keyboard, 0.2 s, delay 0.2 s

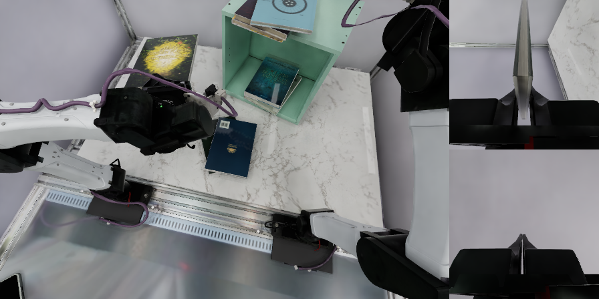R 390 165 316, 78 0 62, 2 -100 -2, 0. L -153 378 358, -2 17 99, 11 98 -17, 14. Camera 717, 0 91 42, 100 0 0

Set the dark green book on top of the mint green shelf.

L> d13 r22 w10 i1 e1 l3 x14
